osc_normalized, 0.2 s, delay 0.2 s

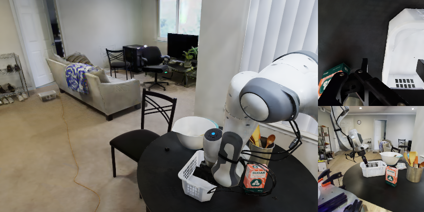R 560 55 153, 22 -27 -94, 77 64 0, 75. Camera -114 534 904, 87 -25 -41, -28 -96 -1

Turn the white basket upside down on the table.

[0.010, -0.014, -0.044, 0.004, -0.004, 0.005, -0.05]
